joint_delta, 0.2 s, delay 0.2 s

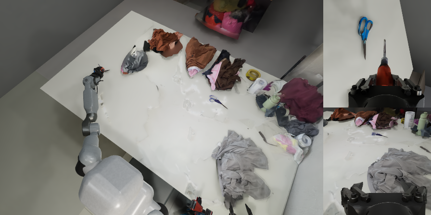R joints 55 -42 -67 94 37 -27 -79, 296 -572 267, 70 41 -59, 48 -88 -3, 89. L joints 26 -48 -56 -52 -113 3 -46, 606 815 180, 69 48 -54, 32 46 83, 34. Camera 120 -162 1367, 36 25 -90, 57 -82 0

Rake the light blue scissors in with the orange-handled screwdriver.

L379520548713525519585466
